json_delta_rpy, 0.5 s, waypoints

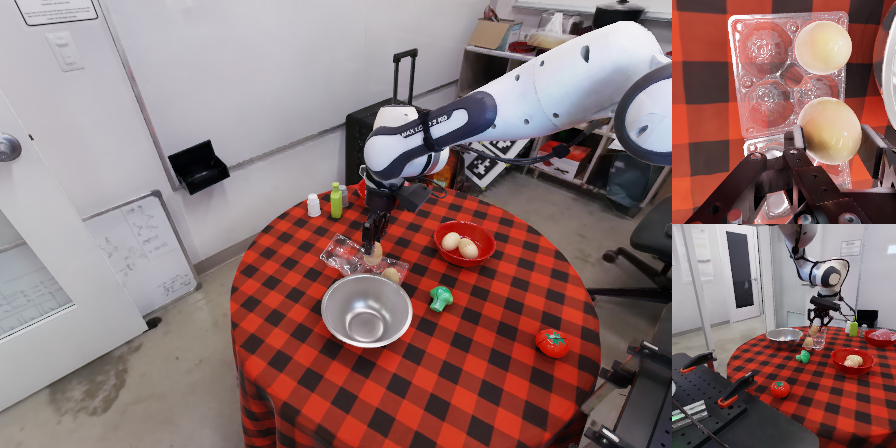R 730 -3 95, -8 28 -95, -28 91 30, 43. Camera 305 489 699, 58 -52 -63, -68 -73 -4

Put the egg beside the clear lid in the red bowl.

{"arm": {"position": {"x": -80.6, "y": -134.2, "z": 34.8}, "rotation": {"roll": -8.6, "pitch": -4.8, "yaw": 32.1}, "grip": 0.03}}
